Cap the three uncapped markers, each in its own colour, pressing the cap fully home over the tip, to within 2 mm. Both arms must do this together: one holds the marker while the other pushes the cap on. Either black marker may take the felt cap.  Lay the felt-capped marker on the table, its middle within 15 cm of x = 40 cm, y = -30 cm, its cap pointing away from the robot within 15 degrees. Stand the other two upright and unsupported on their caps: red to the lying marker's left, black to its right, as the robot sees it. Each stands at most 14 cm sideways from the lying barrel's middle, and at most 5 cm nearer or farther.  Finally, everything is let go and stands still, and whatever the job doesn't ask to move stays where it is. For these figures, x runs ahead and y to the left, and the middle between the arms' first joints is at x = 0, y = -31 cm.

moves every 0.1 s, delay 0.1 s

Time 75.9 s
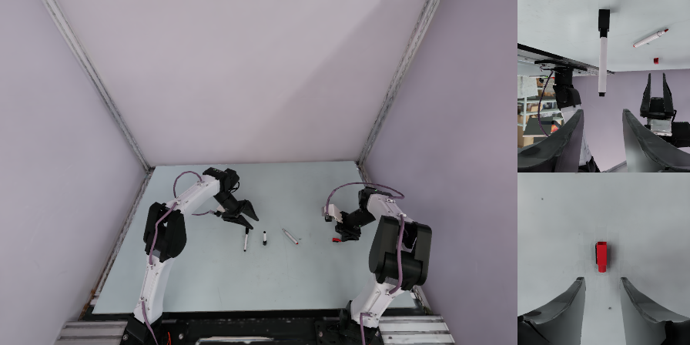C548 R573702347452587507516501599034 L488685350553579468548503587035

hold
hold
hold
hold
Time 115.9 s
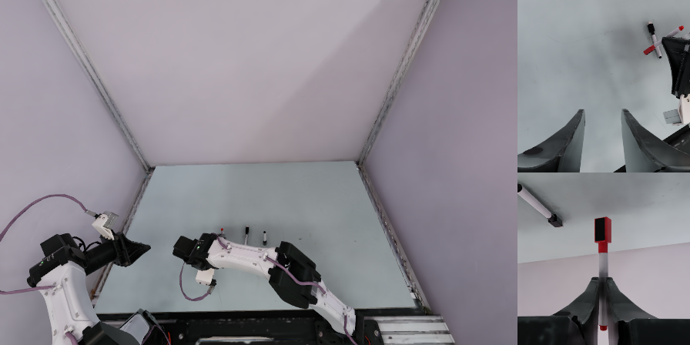C548 R459688340503583555402491518008 L402661323548544576587463467033

R516528508500501489494 L467486510499481502500
R516530507499501490494 L471486509499483502500
R516532506499502490494 L472486508500484502500
R516532506498501490494 L474485507501486503500
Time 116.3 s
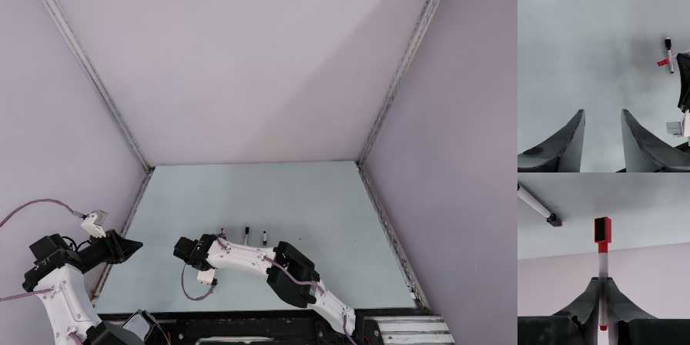C548 R459690341504582557402493517008 L395661324535547581590460485033

R516528506498502490494 L479485506502489504500
R516527505498502490494 L480485506502490504500
R517527505498502490494 L480485506502490504500
R517527505498502491494 L479485506502489504500
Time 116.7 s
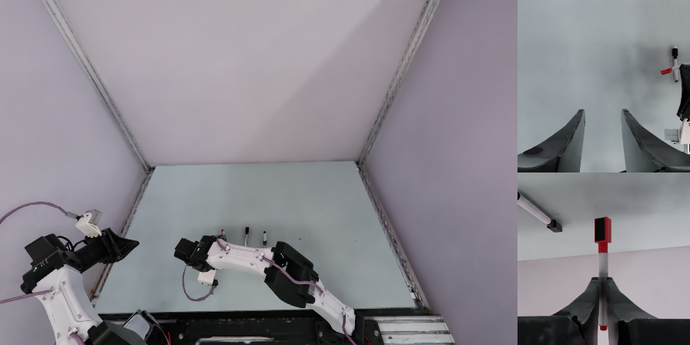C548 R459692341505582557402494517008 L392661325529548582591459492033

R516526505498502491494 L480485506503491504500
R517526505498502491494 L482485506503492505500
R517525505498502491494 L484485505503493505500
R517525505498502491494 L485485505503494505500
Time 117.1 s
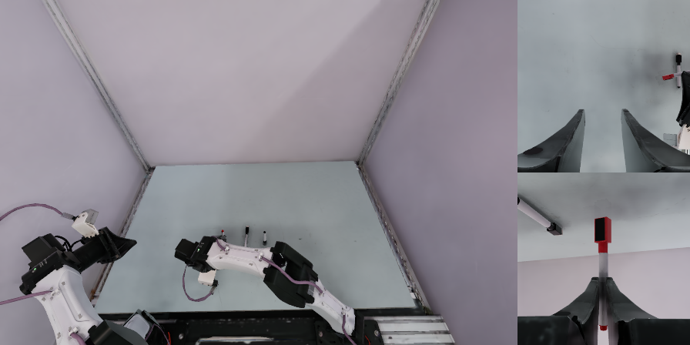C548 R459693341504582557402493517008 L390661325526549583591458497033

R517525505498502491494 L487485505504495505500
R518524505498502490494 L487485505504496505500
R518524505498502490494 L488485505504496505500
R518524504498502490494 L488485504504497505500
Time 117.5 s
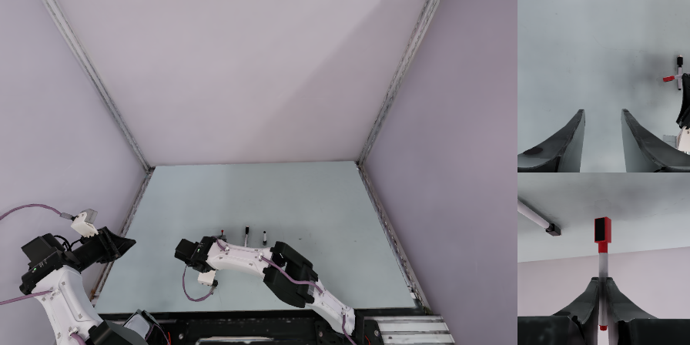C548 R459693341504582557402493517008 L389661325524549584591458498033

R517522504498501491494 L489487504503497505500
R512514502499501493494 L493492502502498504500
R506503500500500497494 L497497501
hold
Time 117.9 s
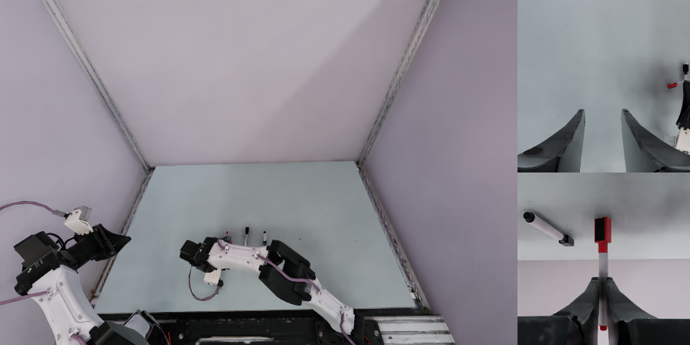C548 R463699343511582556402500519008 L386657326520548586593463499033

R501500498
R501500498
hold
hold
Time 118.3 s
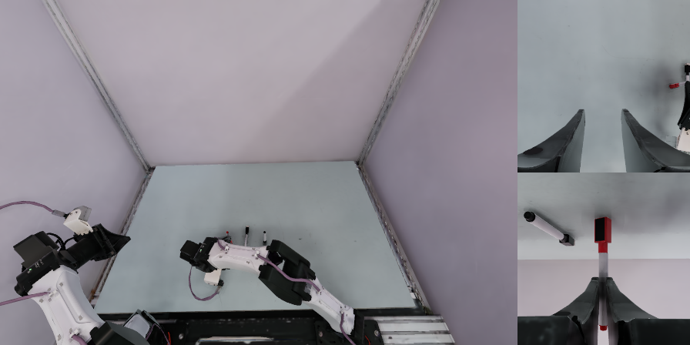C548 R463699343512582556402501519008 L386657326519548586593463500033

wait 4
R499499498
R499499498499499500530
R499499498499499500530
R499499499499500500526
R497497500
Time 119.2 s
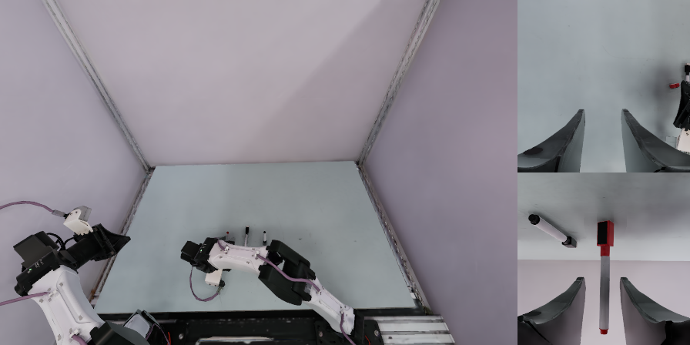C548 R464700342513582556402503519035 L386657326519548586593463500033

R496496501
R496496501
R495495502
R495495502
R496496502
R498498501
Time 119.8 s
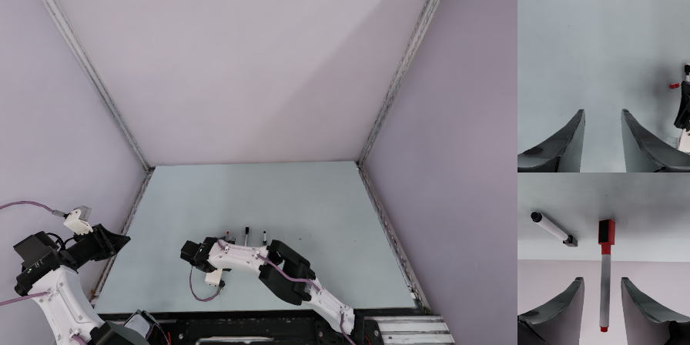C548 R464699342513582555402502519036 L386657326519548586593463500033

R500500500
R499494496
R499487492
R498479487
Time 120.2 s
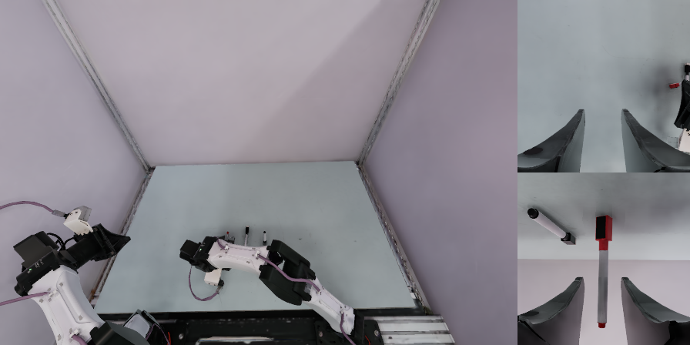C548 R463698343513582555402502519036 L386657326519548586593463500033

R497473482
R496468479
R497464478
R501468483
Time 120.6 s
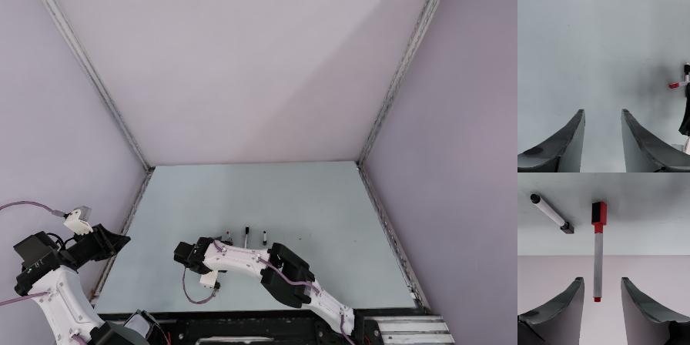C548 R460691338512582555402501518036 L386657326519548586593463500033

R505472487501502501500
R511478495500505503500
R515478501500508507500
R520474507501512512500
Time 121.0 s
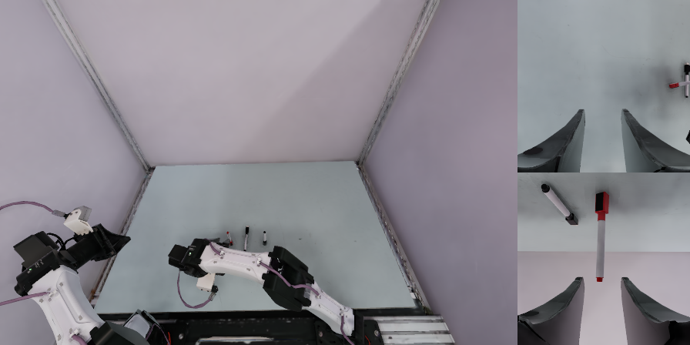C548 R461688335514583555402503520036 L386657326519548586593463500033

R524470511501516517500
R533470516500520519500
R537474519499523521500
R537479518499524522500
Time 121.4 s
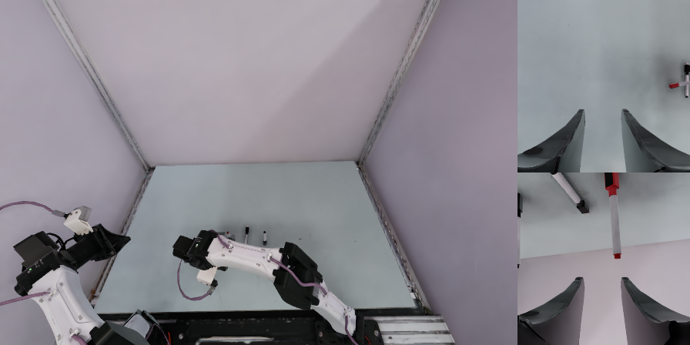C548 R467681338511584553406492532036 L386657326519548586593463500033

R535482515499524523500
R533482512499524524500
R532482510499523524500
R532482509500524525500
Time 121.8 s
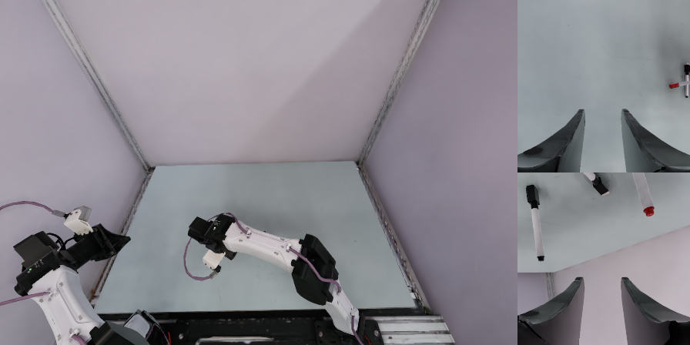C548 R479676344507587549420475555036 L386657326519548586593463500033

R532483509500524525500
R532485507500524525500
R531486507500524525500
R530487505500524525500
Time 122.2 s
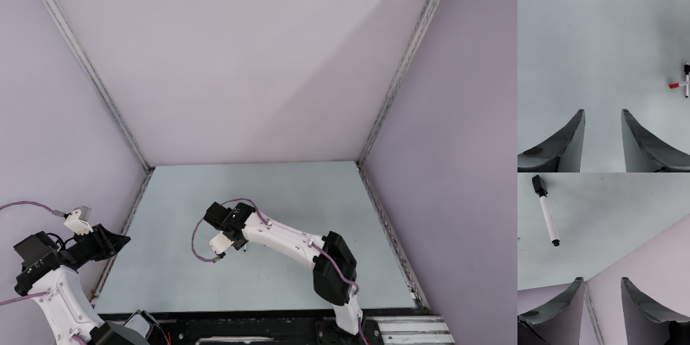C548 R490671347501588548440463571036 L386657326519548586593463500033

R529487504501524525500
R528488503501523525500
R528488502501523525500
R527488502501523526500
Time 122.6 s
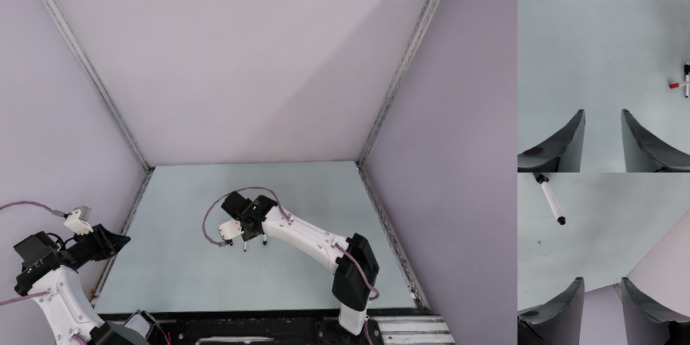C548 R500667348495588547465454582036 L386657326519548586593463500033

R526489501501523526500
R525490500501523526500
R523491499502523526500
R522492498502523526500
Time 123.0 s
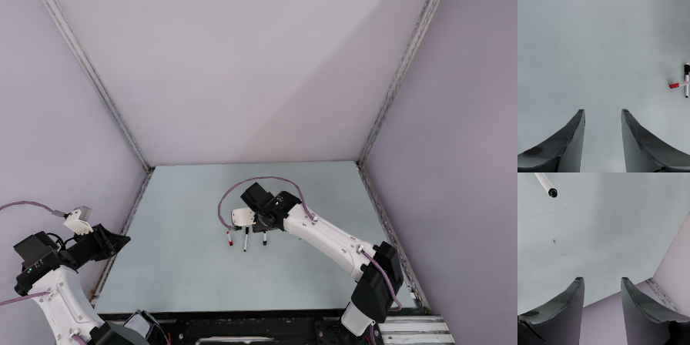C548 R509664348490587549490450586036 L386657326519548586593463500033

R521492497502523527500
R520492497502522527500
R519492497503522527500
R518493497503522527500
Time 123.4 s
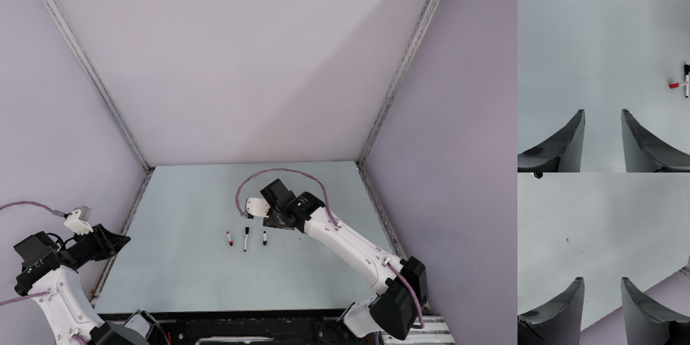C548 R519662346483584552522451584036 L386657326519548586593463500033

R517493496503522527500
R516493496503521528500
R515494496504521528500
R513494495504520528500
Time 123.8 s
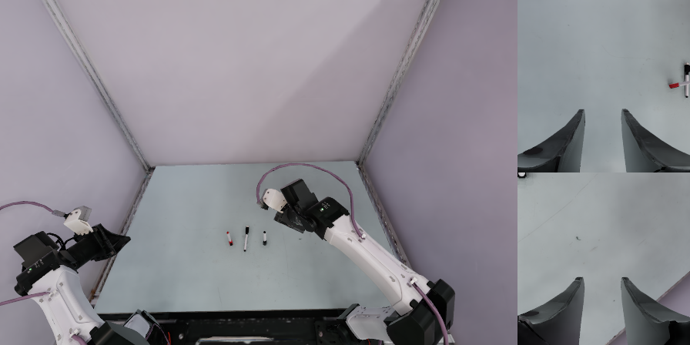C548 R526660344479580557546457578036 L386657326519548586593463500033

R512494495504520528500
R510494496505519529500
R510494496505519529500
R509494496505519529500
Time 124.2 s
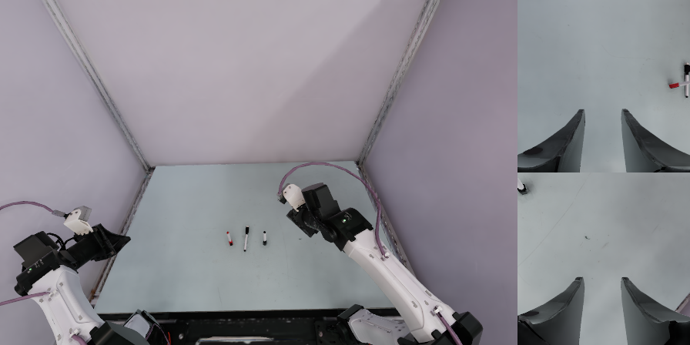C548 R534659339474573563572471563036 L386657326519548586593463500033

R508493496506518529500
R506494496506517529500
R506494495506517529500
R505494496507516529500
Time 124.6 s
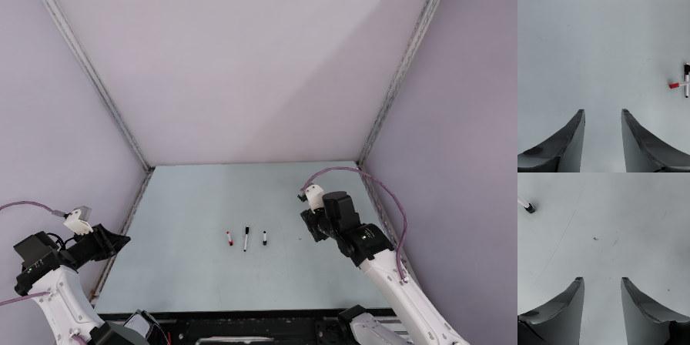C548 R539658336472565570588488547036 L386657326519548586593463500033

R504493496507516529500
R504494496508515529500
R503494497508514528500
R500494501507510523500
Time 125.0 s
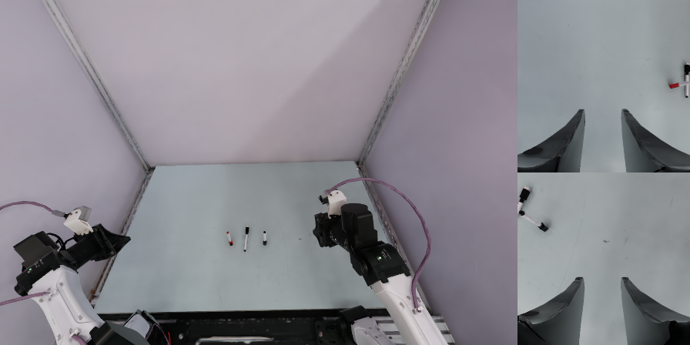C548 R544658331471556578595508530036 L386657326519548586593463500033

R498494502507508521500
R497494503507507519500
R499498502507507518500
R499496503507505514500
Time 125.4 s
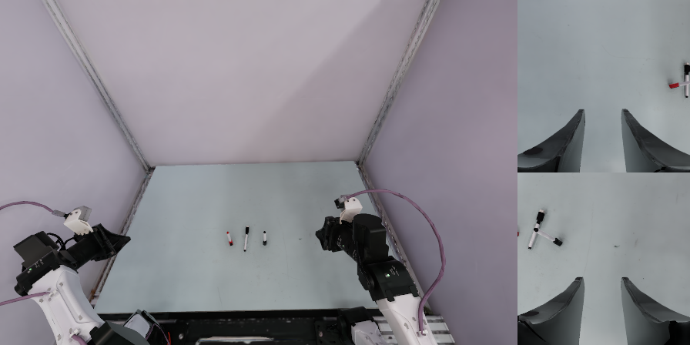C548 R545657329470549582595521522036 L386657326519548586593463500033

R499494504508505515500
R499494504508505515500
R499496504507504513500
R498495504507503511500
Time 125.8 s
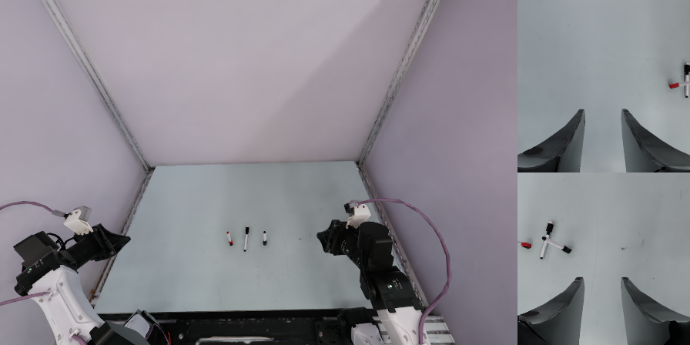C548 R546657328471543586593533515036 L386657326519548586593463500033

R497494506506501509500
R497495506506501507500
R498496507505500505500
R498496507505499503500
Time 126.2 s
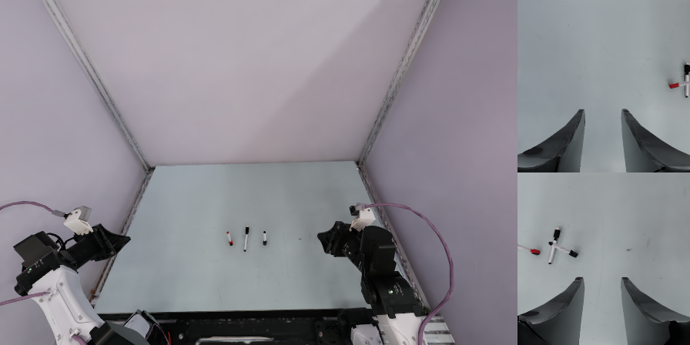C548 R546657327471540587591538513036 L386657326519548586593463500033

R498496507505499502500
R498496507505499502500
R498496506505499502500
R499495505505499501500
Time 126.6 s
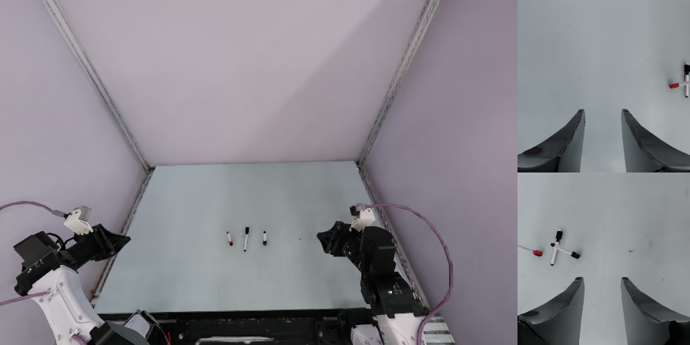C548 R545657328470539587591539514036 L386657326519548586593463500033

R499494504504500501500
R500495503503500500500
R500497501
hold
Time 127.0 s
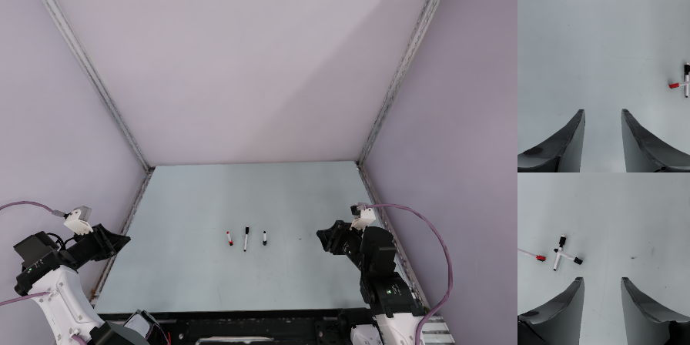C548 R545656329469535588590540516036 L386657326519548586593463500033

hold
hold
hold
hold
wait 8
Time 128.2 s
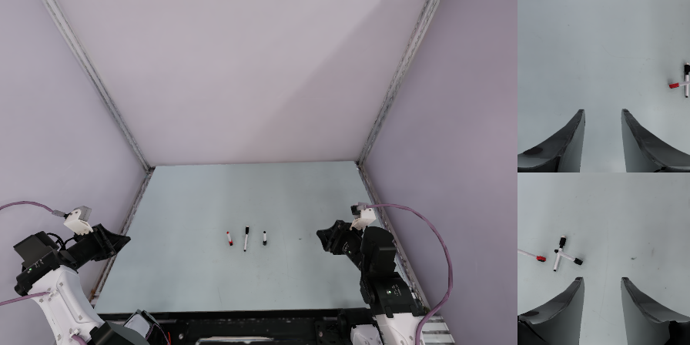C548 R545656329469535588590540516036 L386657326519548586593463500033

hold
hold
hold
hold
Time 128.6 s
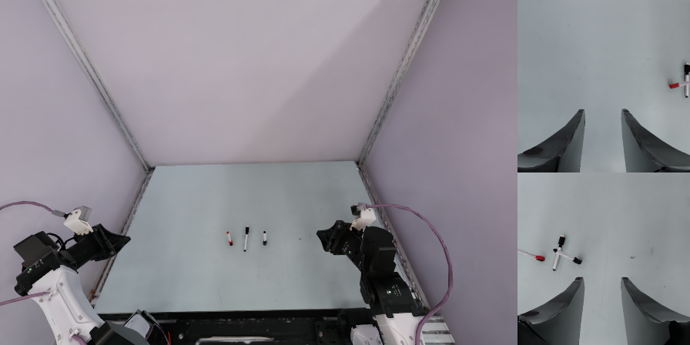C548 R546656329469536588590540515036 L386657326519548586593463500033

hold
hold
hold
hold
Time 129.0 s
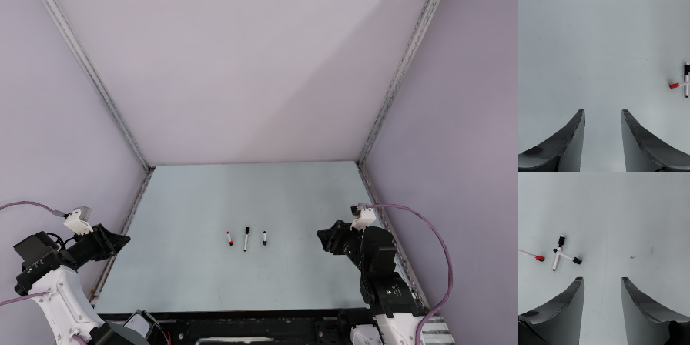C548 R546656329470536588590540515036 L386657326519548586593463500033

done
